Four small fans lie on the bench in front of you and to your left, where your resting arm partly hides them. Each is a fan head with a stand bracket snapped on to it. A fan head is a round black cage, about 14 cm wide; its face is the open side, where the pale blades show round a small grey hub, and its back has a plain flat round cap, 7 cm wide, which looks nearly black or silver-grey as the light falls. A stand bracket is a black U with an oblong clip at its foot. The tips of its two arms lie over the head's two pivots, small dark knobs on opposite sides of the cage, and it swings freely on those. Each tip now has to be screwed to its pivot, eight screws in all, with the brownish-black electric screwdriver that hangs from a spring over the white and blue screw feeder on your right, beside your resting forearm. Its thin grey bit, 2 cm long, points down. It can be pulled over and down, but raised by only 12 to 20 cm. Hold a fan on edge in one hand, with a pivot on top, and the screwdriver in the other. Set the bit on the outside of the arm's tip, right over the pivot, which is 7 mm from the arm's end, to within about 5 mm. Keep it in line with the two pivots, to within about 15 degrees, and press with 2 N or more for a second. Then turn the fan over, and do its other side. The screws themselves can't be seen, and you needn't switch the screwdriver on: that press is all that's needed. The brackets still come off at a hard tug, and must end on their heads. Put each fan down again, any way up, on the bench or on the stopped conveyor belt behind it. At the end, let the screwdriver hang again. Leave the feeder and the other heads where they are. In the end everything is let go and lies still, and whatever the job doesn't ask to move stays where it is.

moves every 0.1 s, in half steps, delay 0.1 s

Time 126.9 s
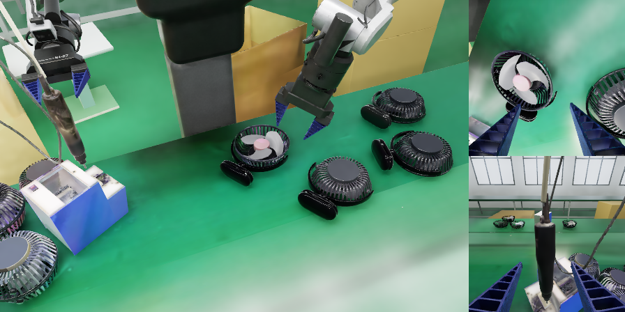C543 R402604411533507406406498466072e379548525 L526650432469595509586532462073e585570481

R497500512 L501486498
R497502510 L501488498
R500502506 L501492498
L502496499
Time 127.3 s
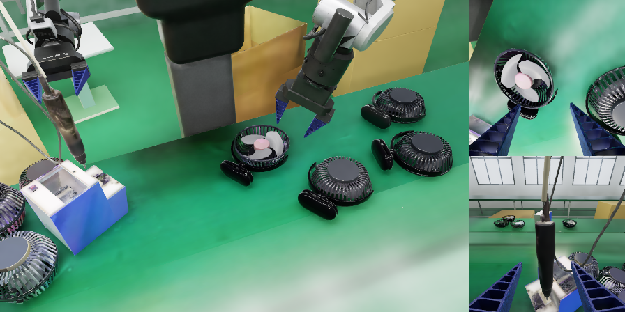C543 R402604413533507406406498466072e379546526 L526649432469595509587532462073e586569481

L502498499
hold
hold
hold
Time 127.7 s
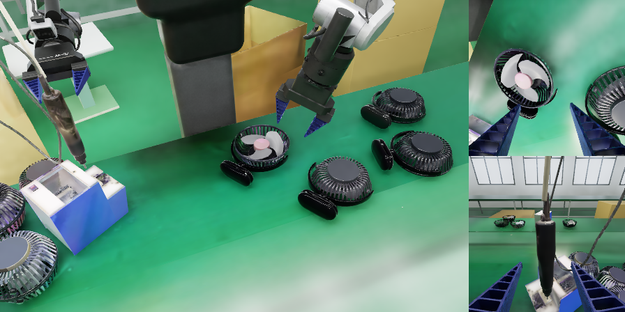C543 R402604413533507406406498466072e379546526 L526648432469595509587532462073e586569481

hold
hold
hold
hold
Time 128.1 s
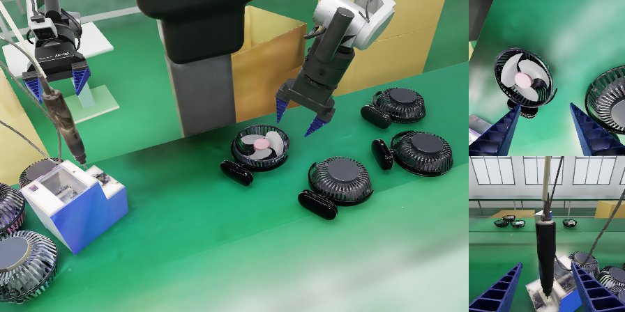C543 R402604413534507406406498466072e379546526 L526648432469595509587532462073e586569481

hold
hold
hold
hold
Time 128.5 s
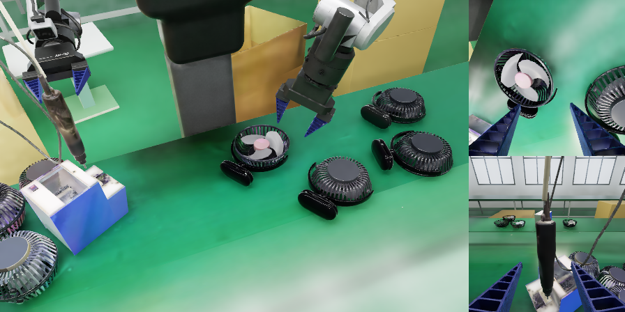C543 R402604413534507406406498466072e379546526 L526648432469595509587532462073e586569481

done
